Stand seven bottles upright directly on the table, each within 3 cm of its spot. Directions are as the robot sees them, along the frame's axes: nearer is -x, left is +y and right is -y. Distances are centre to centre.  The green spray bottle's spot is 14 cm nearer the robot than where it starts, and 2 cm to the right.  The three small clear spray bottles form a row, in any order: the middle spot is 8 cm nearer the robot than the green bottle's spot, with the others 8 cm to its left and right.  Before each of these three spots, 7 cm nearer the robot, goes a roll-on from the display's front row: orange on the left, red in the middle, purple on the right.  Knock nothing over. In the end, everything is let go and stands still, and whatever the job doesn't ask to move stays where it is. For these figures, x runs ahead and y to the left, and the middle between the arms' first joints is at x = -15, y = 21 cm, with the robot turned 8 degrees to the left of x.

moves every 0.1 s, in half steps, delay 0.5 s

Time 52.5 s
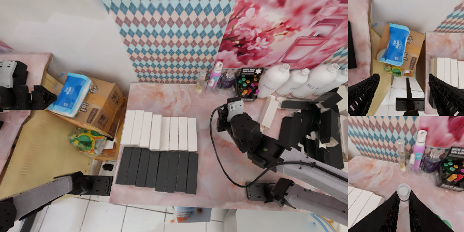C569 R544639310479546586598505522017 L387600305502586551600499497094

R579532428490510489490
R562524444492508492490
R555546455490508489490
R551566464489508487490
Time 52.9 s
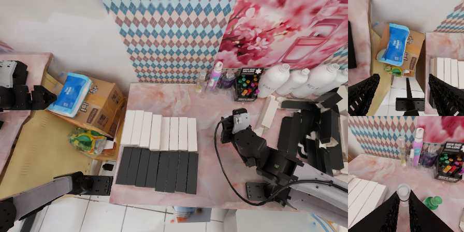C569 R546639299478546586598506521017 L387600305502586551600499497094

R549574463490506485490
R542560468492506490490
R534544474494506492490
R525532482496506493490
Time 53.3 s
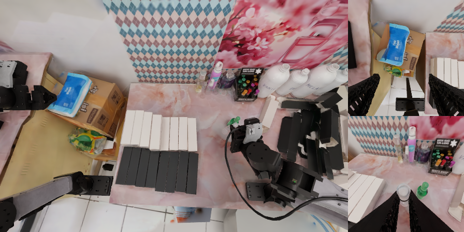C569 R554639291479545587598508520017 L387600305502586551600499497094

R520532487496506493490
R517534490494506492490
R514534493496506493490
R512528495497506495490
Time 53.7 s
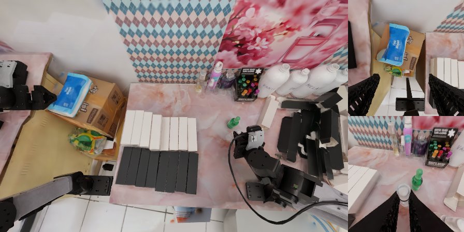C569 R559648286480547586598506520017 L387600305502586551600499497094

R507528496499504498490
R505526497
R504520499
R502514499
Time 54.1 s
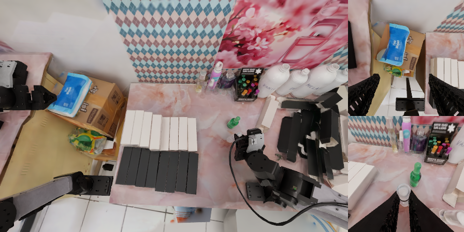C569 R561651285481549585598504519017 L387600305502586551600499497094

R502508499
R502510499497504497490
R505512497497504495490
R505510497497504497490
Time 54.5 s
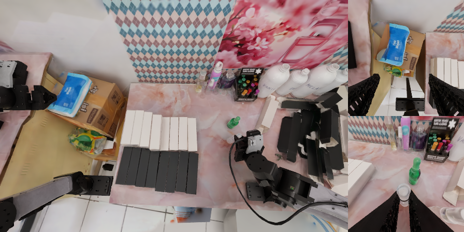C569 R562654285481549585598504519017 L387600305502586551600499497094

R504506499
R504504499
R504504499
R502504499
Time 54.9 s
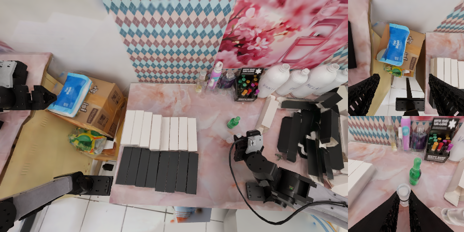C569 R561654285481548585598504519017 L387600305502586551600499497094

hold
hold
R502502499499500498515
R502502499499500498515
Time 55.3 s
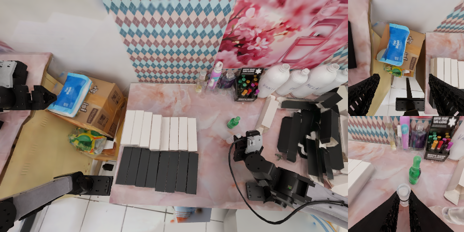C569 R562655285482549585598505518017 L387600305502586551600499497094

R502502499499500498511
hold
hold
hold
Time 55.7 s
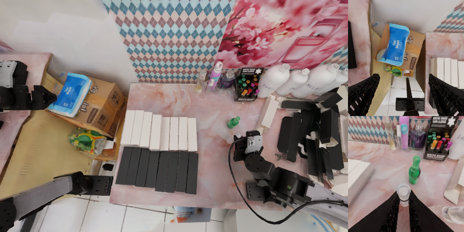C569 R562655285483549586598505517019 L387600305502586551600499497094

R501454488
R502408478
R493402511499506502500
R492420545499512502500
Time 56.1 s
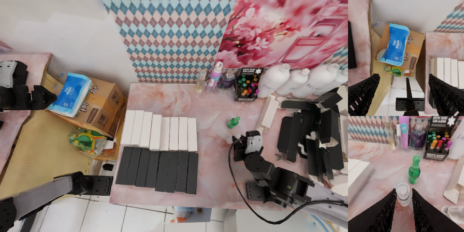C569 R562655285483549585598504517030 L387600305502586551600499497094

R494466571495516495500
R491492551494508492500
R471484556498502501500
R459470570504502509500
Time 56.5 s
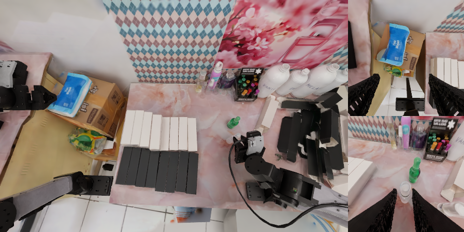C569 R560645283480548585598506519030 L387600305502586551600499497094

R453464593505506512500
R455468577505502512500
R455468577507502512500
R455464583509504513500
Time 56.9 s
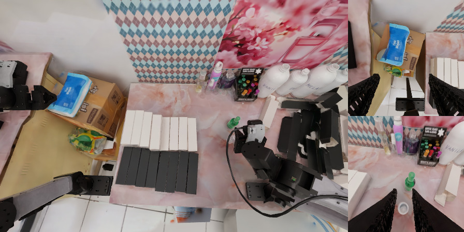C569 R561645291494554584600498508030 L387600305502586551600499497094

R451468599507506512500
R460472580507504512500
R460472580507504512500
R461474585506504510500
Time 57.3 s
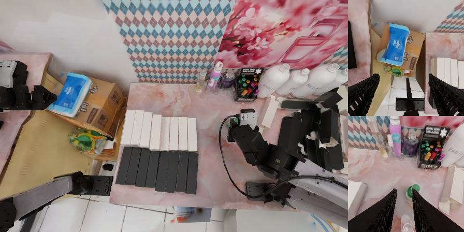C569 R558645302500556583600498502030 L387600305502586551600499497094

R457476598506508510500
R466480580506506510500
R467484578504506509500
R470486583504508509500
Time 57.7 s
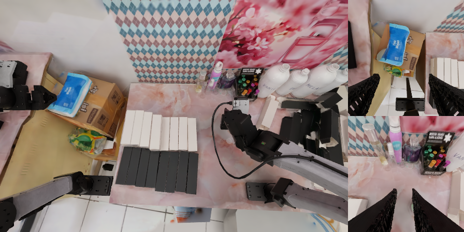C569 R553644313504557582600499496030 L387600305502586551600499497094

R467490593502510509500
R477496572500508506500
R484502560498508506500
R489504551497506503500
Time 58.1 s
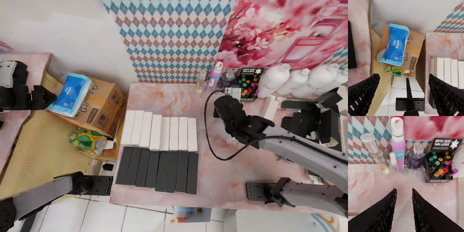C569 R548644325508557582600499491030 L387600305502586551600499497094

R491506551497506503500
R494508546497504503500
R496508538
R498506532499502504500
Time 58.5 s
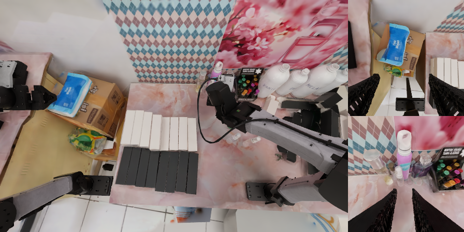C569 R543643337510556582599501487030 L387600305502586551600499497094

R496504530
R494504530499502504500
R494504531
R496504530
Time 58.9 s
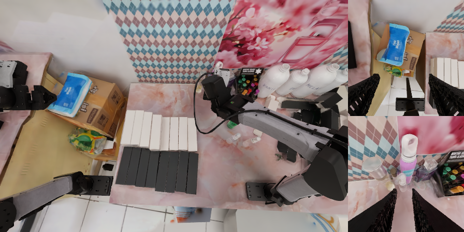C569 R541644343512557582599501484030 L387600305502586551600499497094

R500504525
R501504519
R502504515
R500504515
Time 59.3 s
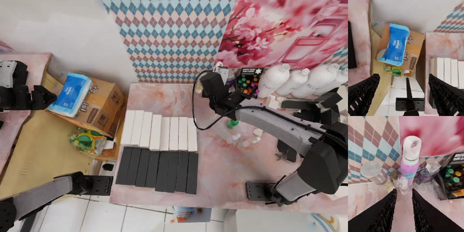C569 R540644346513556582599501484030 L387600305502586551600499497094

R500504515
R501504513
R498502506
hold
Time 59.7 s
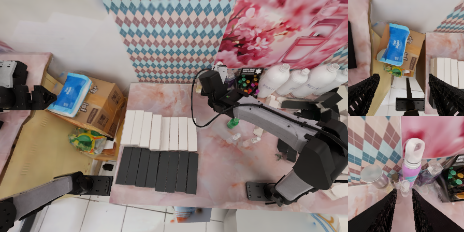C569 R540644347513556581599501483030 L387600305502586551600499497094

hold
hold
hold
hold
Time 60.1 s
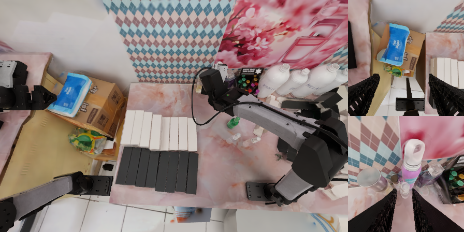C569 R541645349513557581598502483030 L387600305502586551600499497094

R502518507
R505530512
R506538516
R506534518
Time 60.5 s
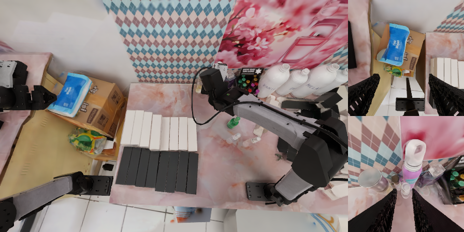C569 R540645349512557581599503483030 L387600305502586551600499497094

R504528518
R501522513
R501524511
R504526509
R504528507
